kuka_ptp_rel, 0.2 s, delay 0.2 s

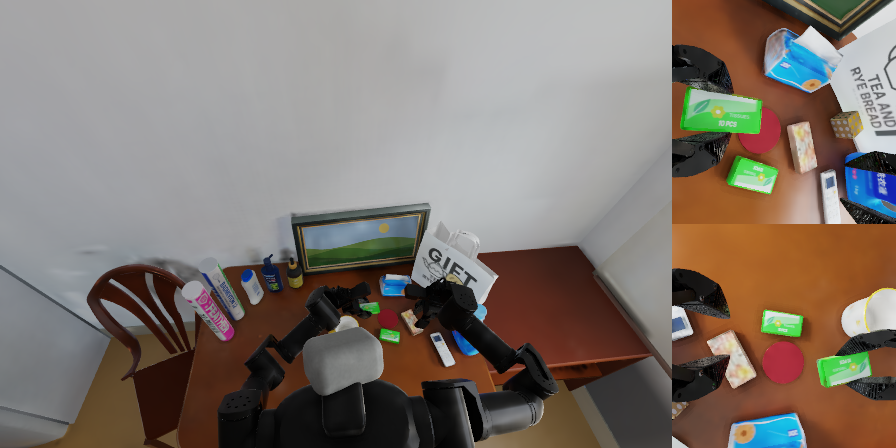R joints -18 -65 22 -119 8 45 83, 394 -322 138, 5 26 -96, 98 -18 0, 43. L joints -42 7 -52 -88 -11 52 -54, 479 -146 94, 13 -63 -77, -99 -9 -10, 40. Camera -98 2 1296, 67 -3 -74, -7 -100 -3

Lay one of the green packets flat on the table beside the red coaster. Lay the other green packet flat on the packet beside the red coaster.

R: PTP_REL {A1 0.10, A2 -0.04, A3 -0.02, A4 -0.33, A5 0.02, A6 0.18, A7 -0.10}
R: GRIP(42.5)
L: PTP_REL {A1 0.84, A2 -1.55, A3 -3.64, A4 0.05, A5 1.09, A6 -0.29, A7 2.21}
L: GRIP(0.0)
